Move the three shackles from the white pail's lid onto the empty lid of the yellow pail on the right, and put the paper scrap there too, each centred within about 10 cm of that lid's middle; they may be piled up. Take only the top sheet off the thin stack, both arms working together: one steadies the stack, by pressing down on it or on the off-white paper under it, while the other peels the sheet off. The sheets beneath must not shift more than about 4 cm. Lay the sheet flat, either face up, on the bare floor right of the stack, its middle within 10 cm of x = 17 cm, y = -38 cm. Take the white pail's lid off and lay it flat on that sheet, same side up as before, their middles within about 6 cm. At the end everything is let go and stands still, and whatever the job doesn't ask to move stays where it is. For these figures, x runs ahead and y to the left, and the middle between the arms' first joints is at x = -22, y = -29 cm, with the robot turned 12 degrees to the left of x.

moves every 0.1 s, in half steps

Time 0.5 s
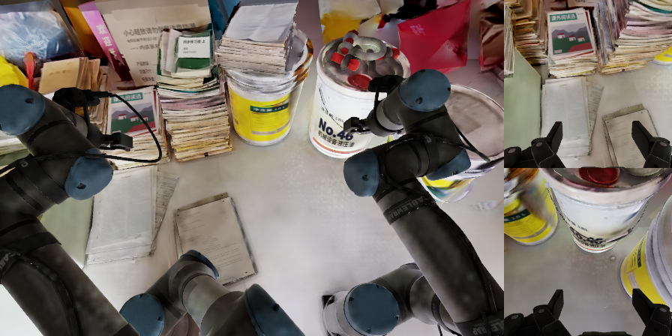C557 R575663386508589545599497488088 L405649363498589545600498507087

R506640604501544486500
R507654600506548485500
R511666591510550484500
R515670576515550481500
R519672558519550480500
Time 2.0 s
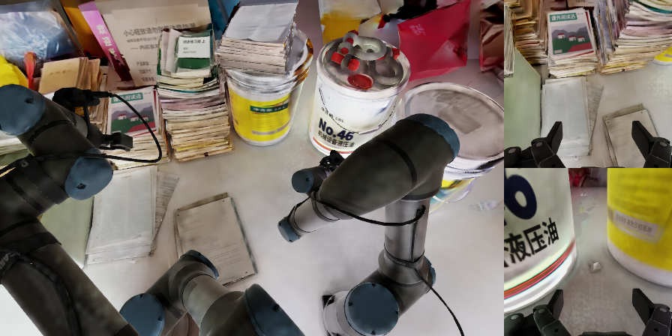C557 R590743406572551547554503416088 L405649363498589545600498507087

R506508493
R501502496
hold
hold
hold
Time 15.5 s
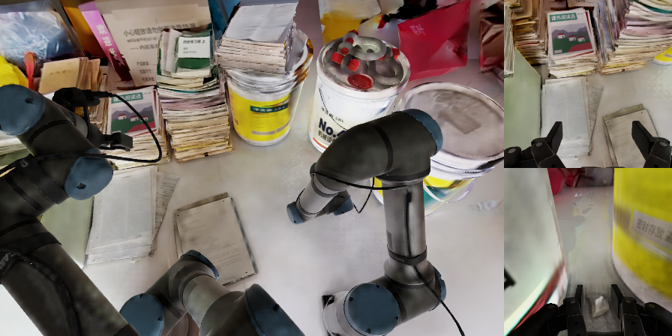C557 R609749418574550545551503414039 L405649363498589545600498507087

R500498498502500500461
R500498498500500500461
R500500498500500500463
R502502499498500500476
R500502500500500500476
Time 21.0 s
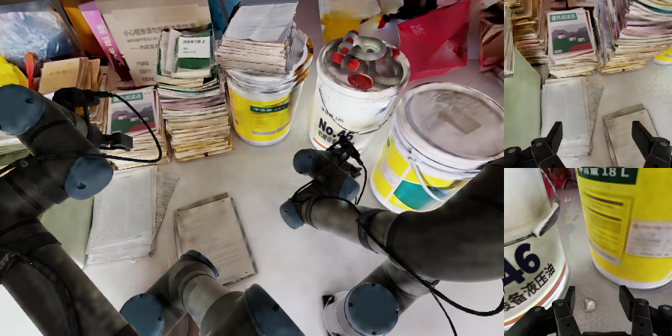C557 R588720398572559537541508409060 L405649363498589545600498507087

R505518497516522518500
R505522497519526523500
R505526495524532528500
R503528495526538531500
R503532495527542533500
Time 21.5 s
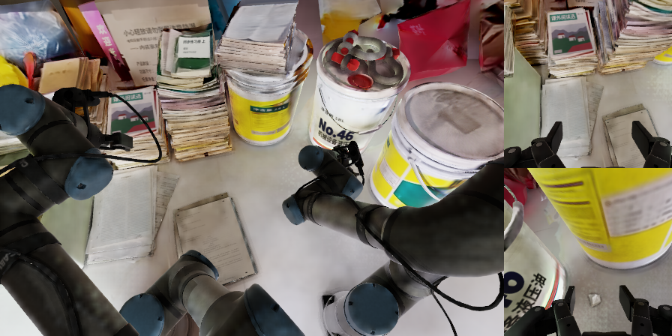C557 R589725397567567531514530406060 L405649363498589545600498507087

R503532497529546536500
R503534497532550536500
R500534498532554538500
R499536498532556538500
R498534500532558540500
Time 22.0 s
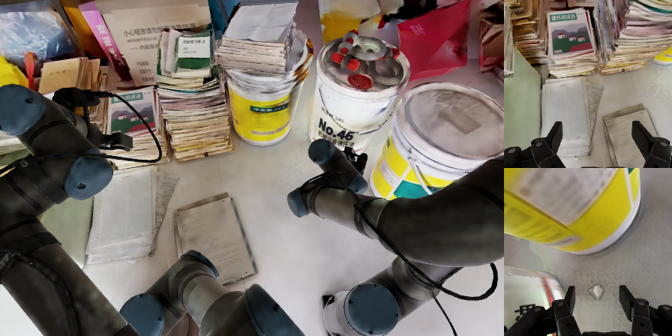C557 R589733396557579524465549420060 L405649363498589545600498507087

R496534501534562539500
R495530503532564538500
R495530505530564538500
R494526507528564539500
R492526506528564538500
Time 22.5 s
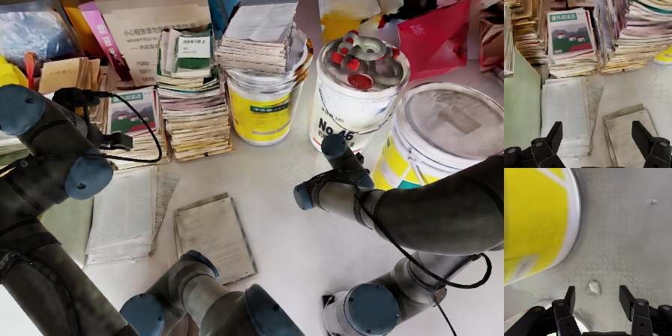C557 R588739397541589520419546463060 L405649363498589545600498507087

R492522508526564537500
R492522508523560534500
R494518509521558534500
R493516511519556531500
R493512511517554531500
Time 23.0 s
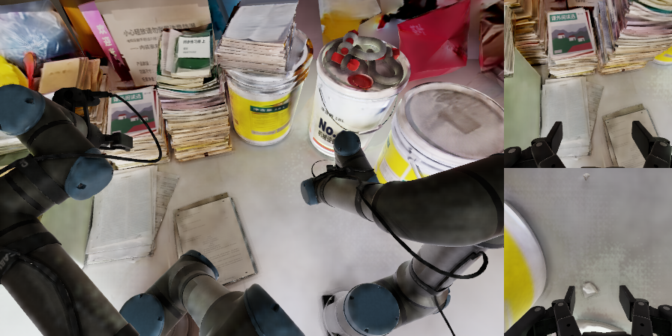C557 R586744399526594520404524512060 L405649363498589545600498507087

R493510511514548528500
R495508511512544526500
R495506511509538521500
R498506510508532518500
R496504507507526514500
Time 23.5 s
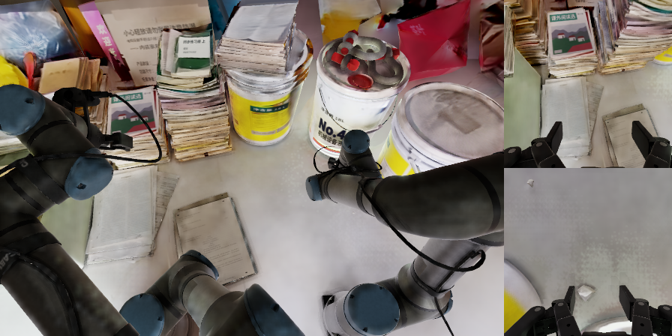C557 R585745402515596522410504543060 L405649363498589545600498507087

R499504504505520512500
R498502501503512507500
hold
hold
hold
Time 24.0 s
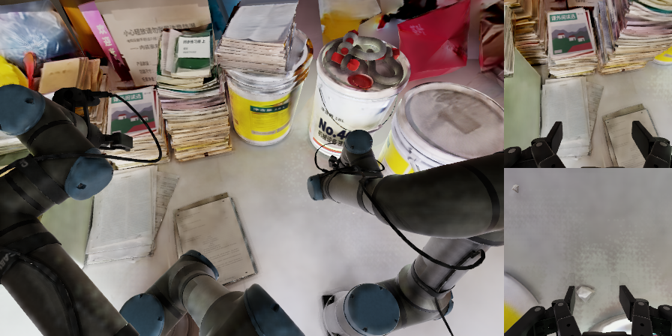C557 R585746402513597523413500550060 L405649363498589545600498507087

hold
hold
R502502500500500500484
R504502501500500500484
R505502503500500500485
R505500503
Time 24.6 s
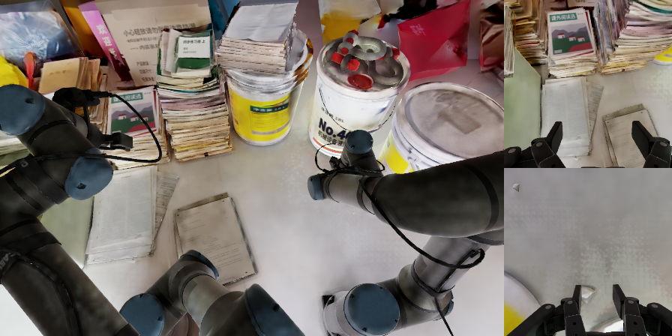C557 R585746402513597522413500550044 L405649363498589545600498507087

R505502503
R503502503
R503502503
R503500503
R505500503
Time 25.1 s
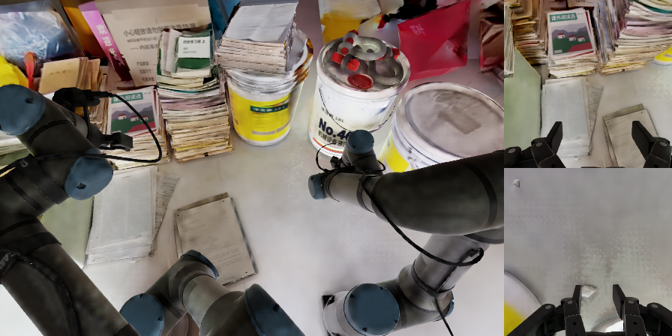C557 R586746403513597522413500550044 L405649363498589545600498507087

R505502503
R505502503
R503502503
R503502503
R503502503
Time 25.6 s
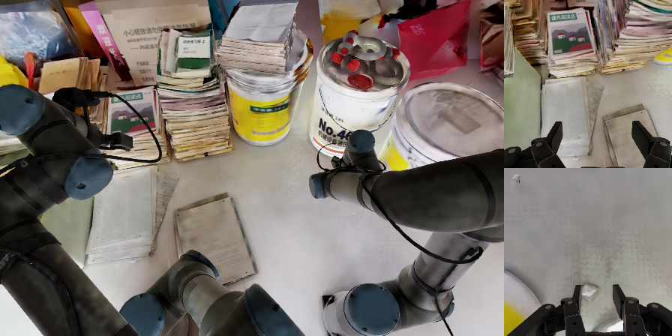C557 R587747403513597522413500550044 L405649363498589545600498507087

R505502503
R505500503
R505502503
R503502503
R503502503
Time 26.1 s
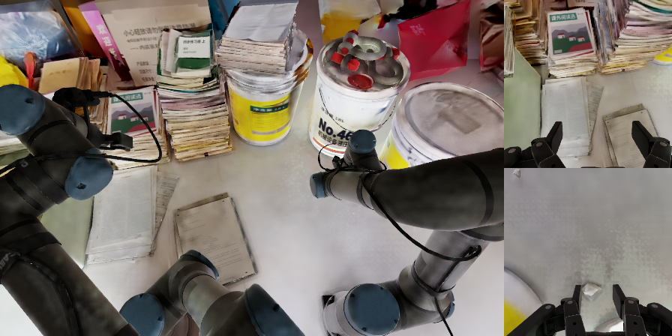C557 R588747404513597522413500550044 L405649363498589545600498507087

R505500503
R503500503
R503500503
R503502503
R503502503
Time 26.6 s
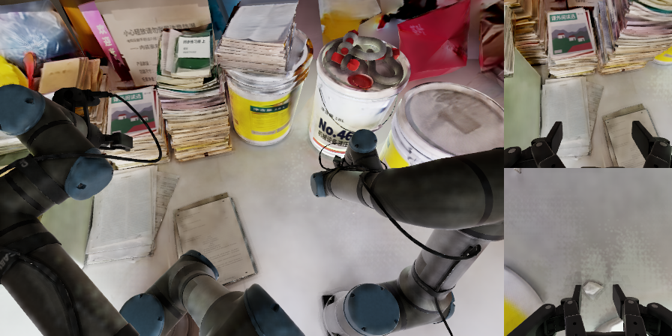C557 R589748404513597522413500550044 L405649363498589545600498507087

R503502503
R503500503
R505502503
R505502503
R505502503
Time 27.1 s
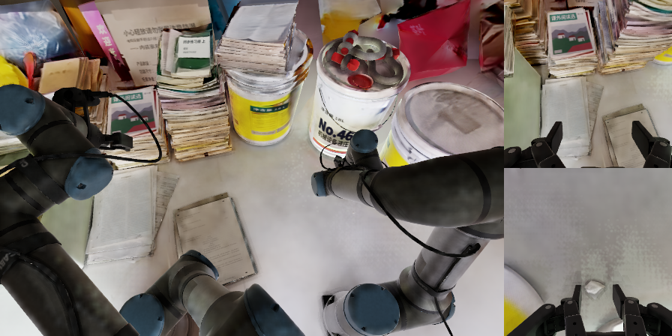C557 R590748405513597522413500550044 L405649363498589545600498507087

R505500503
R503502503
R501502502
R500504500
R500504500
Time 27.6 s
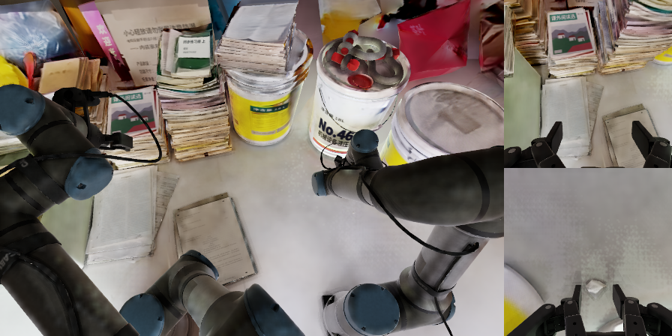C557 R591749405513597522413500550044 L405649363498589545600498507087

R500506500
R500506498
R500506498
R500506498
R500506498
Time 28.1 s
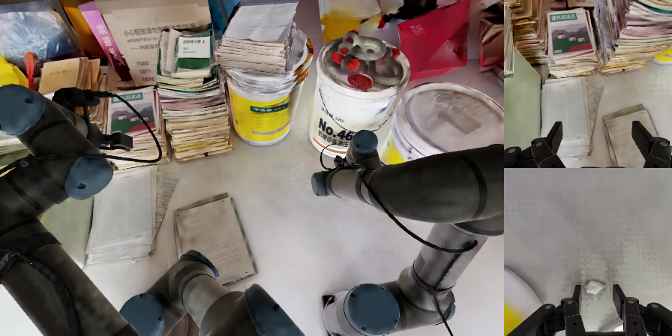C557 R591750405513597523413500550044 L405649363498589545600498507087

R501504496
R501504496
R501504496
R500504498
R500504498
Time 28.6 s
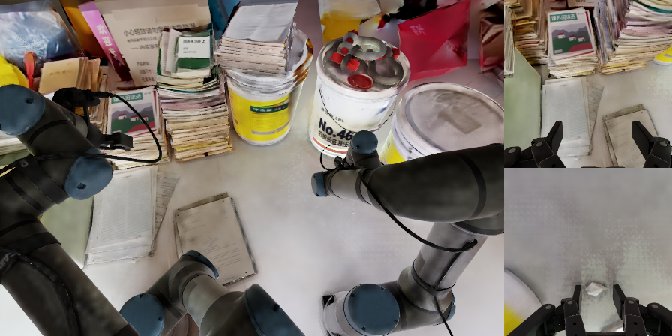C557 R591750405513597522413500550044 L405649363498589545600498507087

R500506498
R500504500
R500504500
hold
R500504500
hold
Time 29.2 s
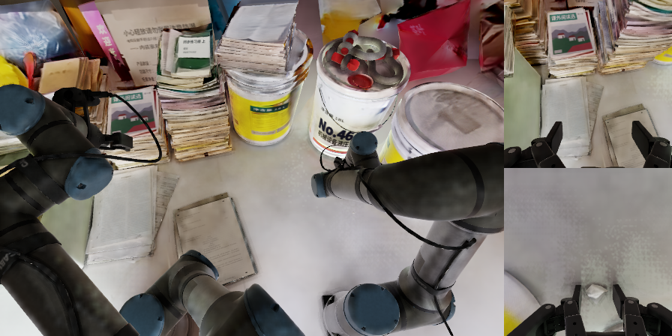C557 R591751405513597522413500550044 L405649363498589545600498507087

R500504500
hold
R500504500
hold
R500504500
R500504498
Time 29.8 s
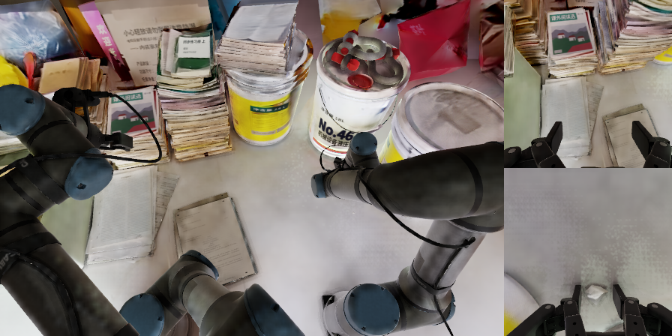C557 R591752405513597523413500550044 L405649363498589545600498507087

R500500500
hold
R500498500
R500496502
R500494502
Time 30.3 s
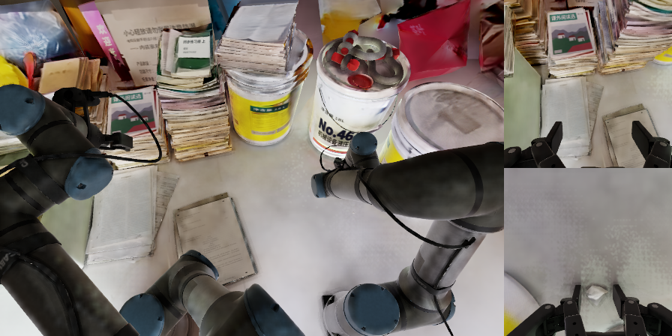C557 R591752405513597522413500550044 L405649363498589545600498507087

R499494504
R499496504
R499496504
R499496504
R499498504
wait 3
R501498502
R501498504
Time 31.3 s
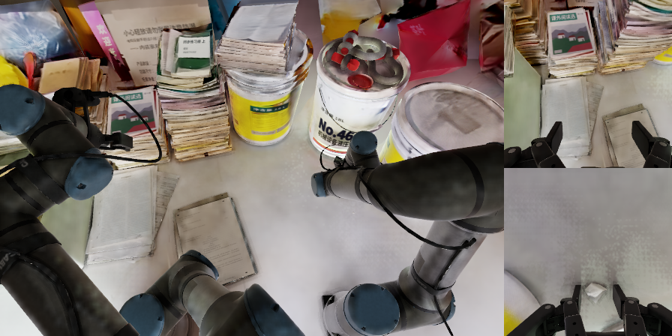C557 R591751406513597522413500550044 L405649363498589545600498507087

R501498504502500500460
R502500500502500500460
R500500498502500500460
R501504494498500500475
R501502488496500499489
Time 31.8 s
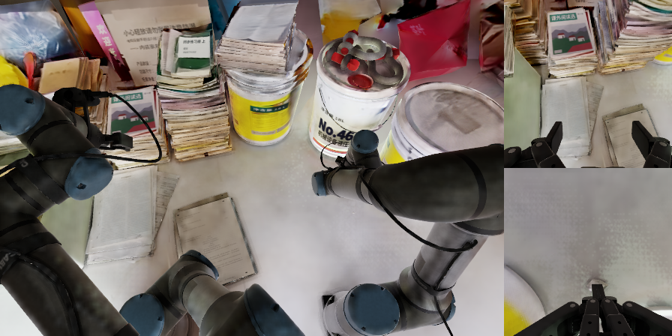C557 R591749407513596524413499550001 L405649363498589545600498507087

R500506490
R500494490
R500500492
R499500494
R501502496
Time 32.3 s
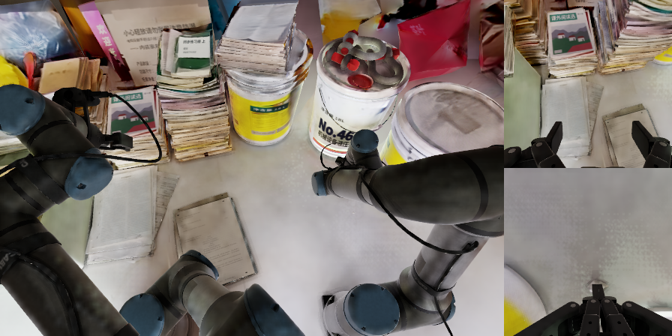C557 R591749406513596523413500550000 L405649363498589545600498507087

R501502496
R501502496
R501502496
R501502496
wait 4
R500500500500500500538
R500500500500500500538
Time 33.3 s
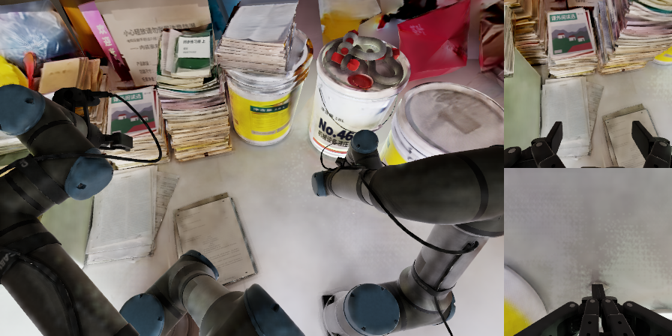C557 R591749405513596523413500550009 L405649363498589545600498507087

R500502500498500501536
R500502502495500503523
R499504504493500504511
R499504506493500504500
R499504504493500504500
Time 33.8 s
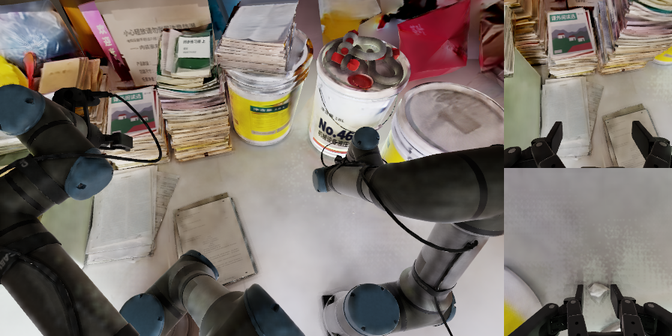C557 R591750405511598519413500550038 L405649363498589545600498507087

R499504504493500504500
R499504504493500504500
R499506504491500504500
R499502504495500503500
hold
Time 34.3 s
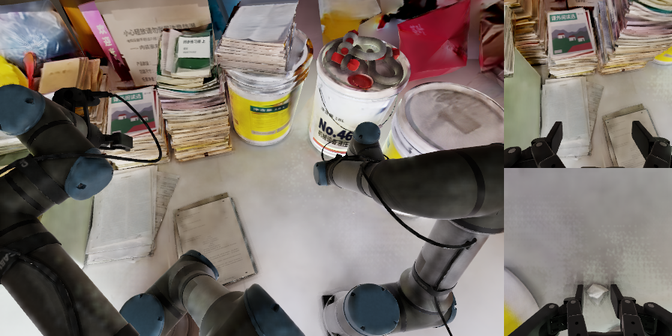C557 R590751406508599514413500550038 L405649363498589545600498507087

hold
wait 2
R500502500
R500504502
R500504502
R500504502
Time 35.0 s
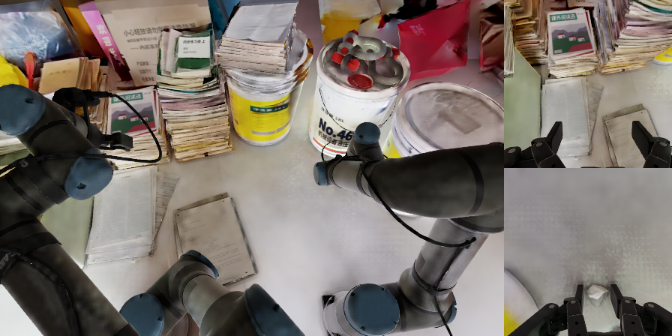C557 R590751406508599514413500550038 L405649363498589545600498507087

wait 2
R500502502
hold
R500502502
R500502502
hold
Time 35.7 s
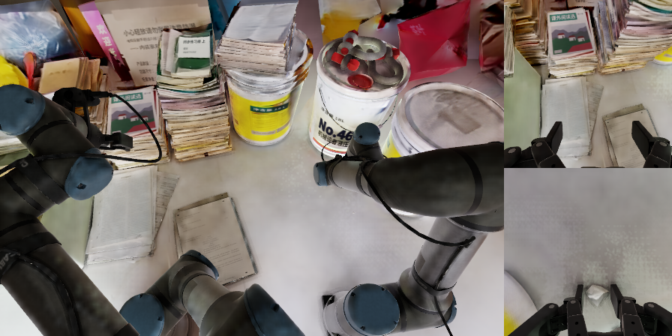C557 R590752406508599514413500550038 L405649363498589545600498507087

R500500500
hold
R500498500
R500496500
R500494500
R502494500
R501496502
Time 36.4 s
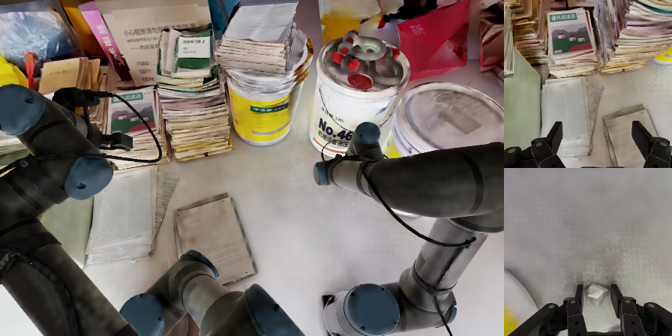C557 R591751406508599514413500550039 L405649363498589545600498507087

hold
hold
hold
hold
R500500500
R500502500
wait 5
R500502498
hold
hold
hold
hold
R498502500
R498504500
R498504500
hold
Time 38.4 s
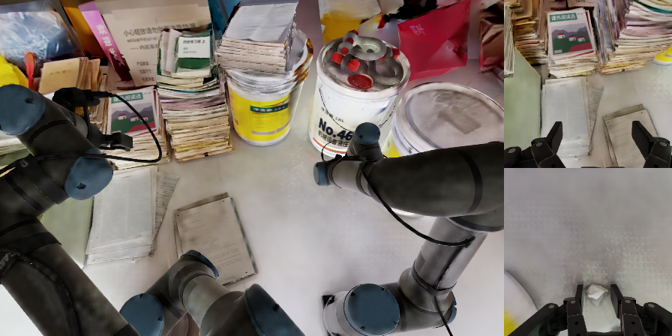C557 R590752406508599514413500550039 L405649363498589545600498507087

hold
hold
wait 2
R498502500500500500462
R498502500500500500462
R499498498500500500464
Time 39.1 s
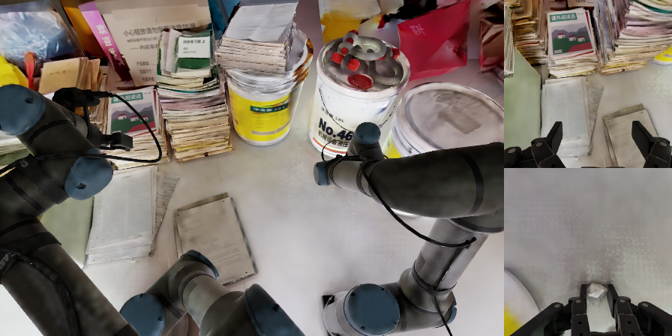C557 R591751406508599514413500550029 L405649363498589545600498507087

R500500500
R500500500
hold
R500496502500500500514
hold
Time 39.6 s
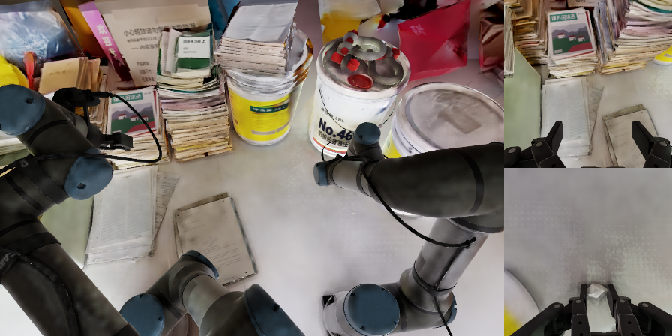C557 R591751406508599514413500550032 L405649363498589545600498507087

R500496502
R499496504502500500493
R500498502502500500486
R500498502500500500488
hold
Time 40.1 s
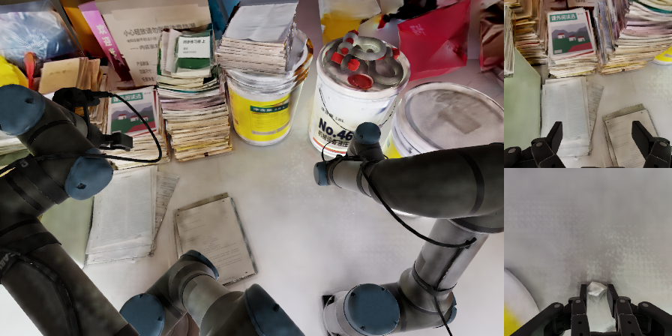C557 R591751406508599514413500550029 L405649363498589545600498507087

hold
hold
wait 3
R500500500500500500506
R500500500500500500506
R500500500500500500506
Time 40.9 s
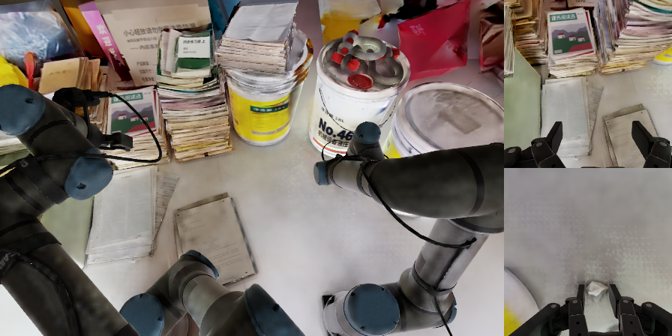C557 R591751406508599514413500550035 L405649363498589545600498507087

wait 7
R500502502
hold
R500504502
hold
hold
hold
hold
hold
R498502500
R499502498
R497502495
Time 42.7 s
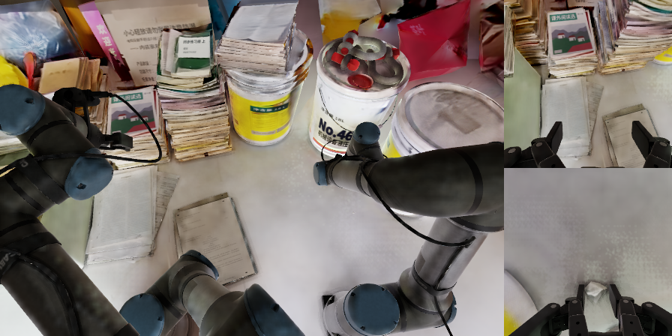C557 R590751407508599514413500550035 L405649363498589545600498507087

R499502494
R499502494
R501500496
R501500496
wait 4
R500500500500500500465
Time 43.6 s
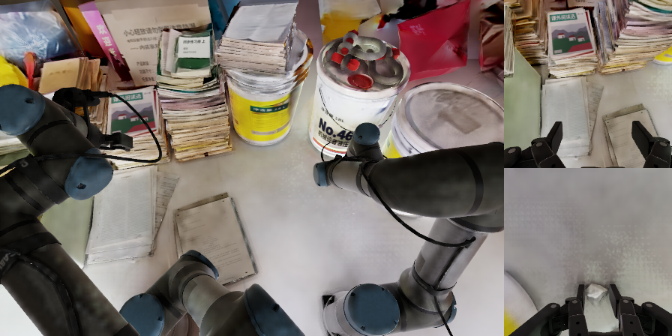C557 R590751406508599514413500550034 L405649363498589545600498507087

R500500500500500500465
R500500500500500500467
R500496498500500500471
R500500498500500500471
R500498498500500500471
